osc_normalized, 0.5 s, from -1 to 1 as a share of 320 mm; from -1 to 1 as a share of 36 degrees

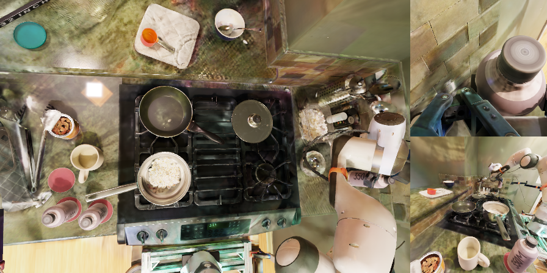R 383 -624 230, -56 -56 -61, -70 71 -1, 64. Camera 444 216 929, 13 -23 -96, -1 -97 23

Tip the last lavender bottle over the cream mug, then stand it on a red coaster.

[0.014, 0.237, 0.274, 0.013, 0.034, -0.160, 0.47]
